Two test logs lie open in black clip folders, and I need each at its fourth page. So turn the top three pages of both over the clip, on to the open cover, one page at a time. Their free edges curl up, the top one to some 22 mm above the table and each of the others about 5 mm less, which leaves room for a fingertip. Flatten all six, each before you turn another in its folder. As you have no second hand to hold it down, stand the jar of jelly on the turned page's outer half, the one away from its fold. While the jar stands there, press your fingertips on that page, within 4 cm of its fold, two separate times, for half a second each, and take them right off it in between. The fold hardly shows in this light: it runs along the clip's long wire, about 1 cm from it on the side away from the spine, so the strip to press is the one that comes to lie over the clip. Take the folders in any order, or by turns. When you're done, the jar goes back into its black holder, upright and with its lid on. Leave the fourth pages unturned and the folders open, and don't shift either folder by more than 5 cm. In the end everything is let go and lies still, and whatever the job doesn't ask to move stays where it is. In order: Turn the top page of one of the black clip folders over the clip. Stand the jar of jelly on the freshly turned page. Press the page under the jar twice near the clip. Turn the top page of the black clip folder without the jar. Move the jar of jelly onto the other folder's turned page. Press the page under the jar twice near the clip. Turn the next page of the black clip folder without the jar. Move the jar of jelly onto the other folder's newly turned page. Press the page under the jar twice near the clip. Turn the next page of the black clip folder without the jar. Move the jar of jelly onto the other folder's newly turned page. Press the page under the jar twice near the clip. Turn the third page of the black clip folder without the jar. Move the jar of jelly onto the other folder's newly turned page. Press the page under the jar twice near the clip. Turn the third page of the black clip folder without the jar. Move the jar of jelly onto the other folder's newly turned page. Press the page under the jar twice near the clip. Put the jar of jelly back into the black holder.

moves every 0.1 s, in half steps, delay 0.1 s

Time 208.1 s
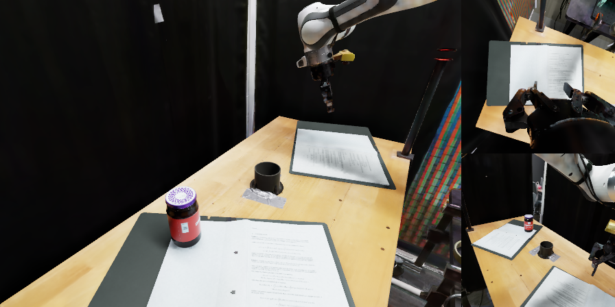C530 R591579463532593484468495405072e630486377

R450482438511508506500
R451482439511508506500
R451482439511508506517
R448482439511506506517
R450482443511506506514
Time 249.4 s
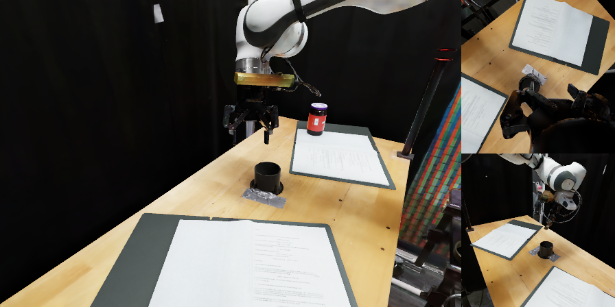C530 R513581398499594465401493484088e613488361

R568470569511478506500
R568470569511478506500
R567470570513478505500
R564470568513478505500
R567470567513478505500
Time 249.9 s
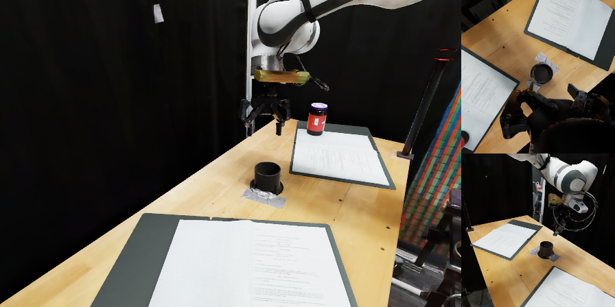C530 R525582412500595470404492475088e618485364

R565470569512478507500
R564472568512478507500
R565472569511478506500
R567472570512478504500
R564470568513478505500
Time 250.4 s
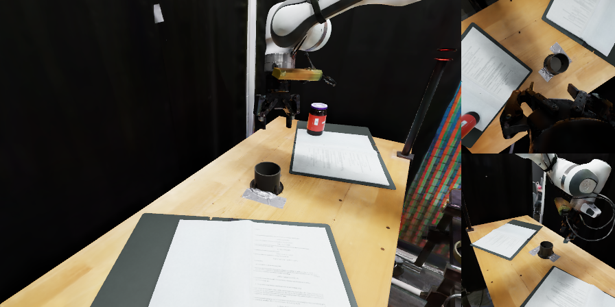C530 R536582426500597476407491465088e622482366

R563470569513478505500
R563470569513478505500
R562470566512478504500
R563472569512478504500
R561472571513478505500
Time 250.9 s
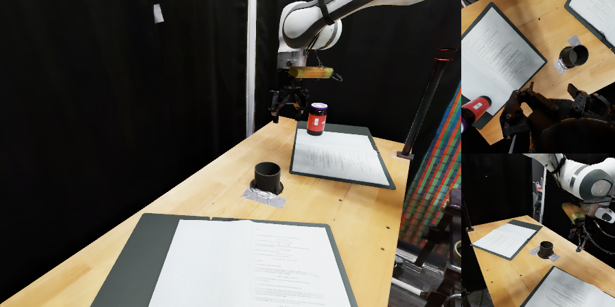C530 R547583441500598482411492456088e627481369

R560472570513478505500
R560470570513478505500
R561470568512476504500
R559470567512478504500
R560470570512478504500
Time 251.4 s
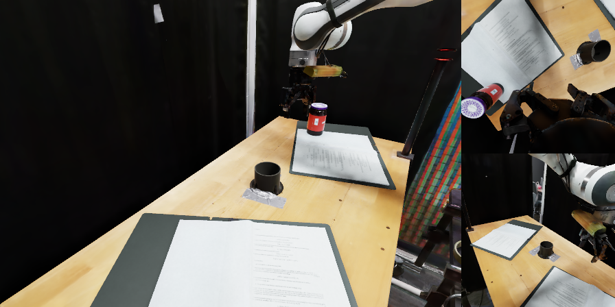C530 R558583455498599489415493447088e631481373

R559472574513478505500
R557474573512478504500
R556476574512478504500
R555478576512478504500
R551480578513478505500
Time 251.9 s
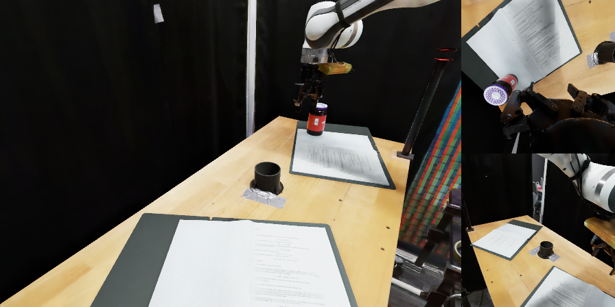C530 R570583468497600494421494439088e635481376

R548482581513478505500
R549482584515478504500
R547482585513476503500
R545480589513478503500
R527478569510482503500
